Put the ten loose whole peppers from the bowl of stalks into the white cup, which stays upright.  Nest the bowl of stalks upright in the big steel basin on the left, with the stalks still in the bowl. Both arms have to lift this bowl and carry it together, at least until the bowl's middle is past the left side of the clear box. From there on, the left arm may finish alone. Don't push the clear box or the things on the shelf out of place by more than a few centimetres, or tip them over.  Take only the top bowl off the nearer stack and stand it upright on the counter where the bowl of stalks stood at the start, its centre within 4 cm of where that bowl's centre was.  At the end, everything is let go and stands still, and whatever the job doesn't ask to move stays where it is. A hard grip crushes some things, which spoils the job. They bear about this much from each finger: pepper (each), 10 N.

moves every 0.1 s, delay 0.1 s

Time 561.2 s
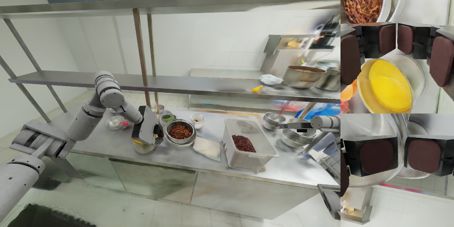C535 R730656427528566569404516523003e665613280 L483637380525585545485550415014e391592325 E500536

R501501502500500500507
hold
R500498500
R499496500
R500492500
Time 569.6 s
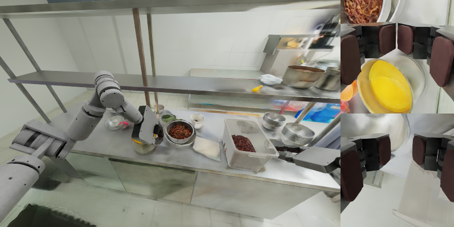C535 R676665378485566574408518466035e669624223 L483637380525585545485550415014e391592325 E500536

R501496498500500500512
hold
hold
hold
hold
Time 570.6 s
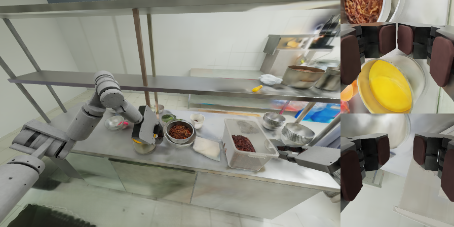C535 R676663377485566574408518466037e670623223 L483637380525585545485550415014e391592325 E500536

hold
R500500500500500500505
R506487489e504495494
R518459466500501501509e511482480
R523437451e516472471
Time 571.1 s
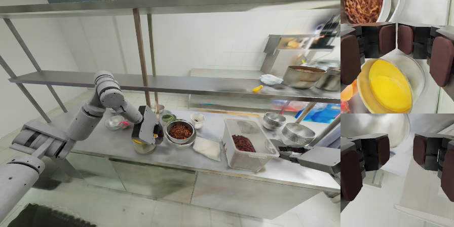C535 R678659373484566574408516466041e670621221 L483637380525585545485550415014e391592325 E500536

R517446459500500499500e513476477
R508475482500499499513e506488490
R502495496
hold
hold
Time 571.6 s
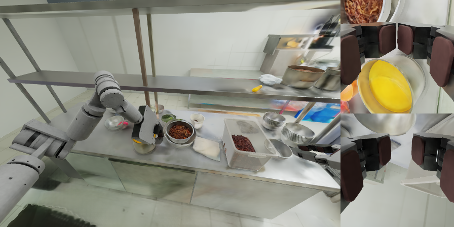C535 R684641361485565574408518466040e675613214 L483637380525585545485550415014e391592325 E500536

hold
R500499500500500499509
hold
hold
R500500500500500500511
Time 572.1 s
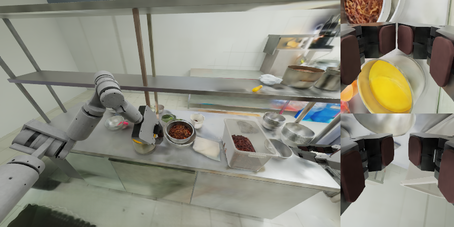C535 R684642361485566574408517466036e675613213 L483637380525585545485550415014e391592325 E500536

hold
R500500500500500500505
R500500500500500500505
hold
R500500500500500500509
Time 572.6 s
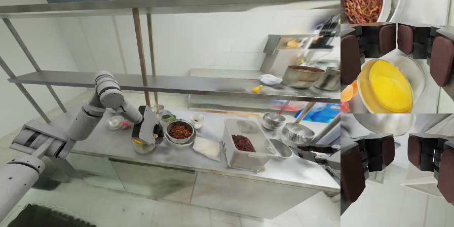C535 R684642361485566574408517466035e675613213 L483637380525585545485550415014e391592325 E500536

hold
hold
R500499500500500500512
hold
hold
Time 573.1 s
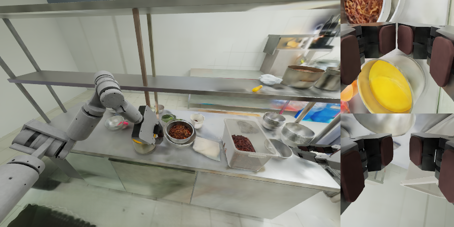C535 R684642361485566574408517466035e675613213 L483637380525585545485550415014e391592325 E500536

R500500500500500500505
hold
R500499500500500500508
hold
hold
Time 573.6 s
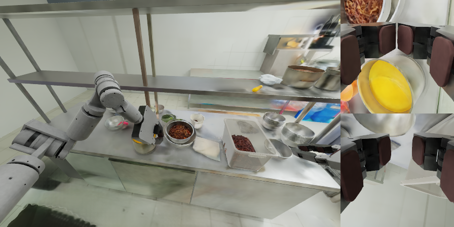C535 R684642361485566574408517466034e675613213 L483637380525585545485550415014e391592325 E500536

R500500500500500500512
hold
hold
R500500500500500500506
hold
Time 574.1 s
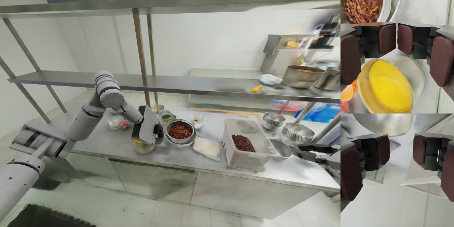C535 R684642361485566574408517466035e675613213 L483637380525585545485550415014e391592325 E500536

R500500500500500500509
hold
hold
R500500500500500500511
hold
